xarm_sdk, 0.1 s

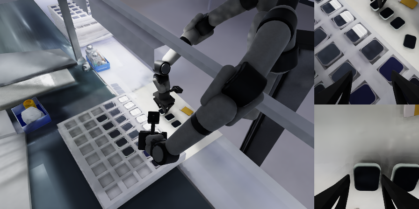R 370 36 6, 1 0 -100, -80 60 -1, 45. L 335 303 120, 16 -70 -70, -98 -22 0, 55. Camera 170 806 846, 20 -67 -71, -96 -29 0
right.set_servo_cartesian([369.7, 36.1, 6.0, -179.6, 0.6, -126.6])
right.set_gripper_position(422)
left.set_servo_cartesian([335.3, 302.6, 120.3, -179.8, -45.7, -77.5])
left.set_gripper_position(521)

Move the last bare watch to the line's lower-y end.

right.set_servo_cartesian([369.2, 37.5, 18.7, -179.6, 0.7, -126.7])
right.set_gripper_position(419)
left.set_servo_cartesian([335.5, 302.5, 120.4, -179.8, -45.7, -77.5])
left.set_gripper_position(514)
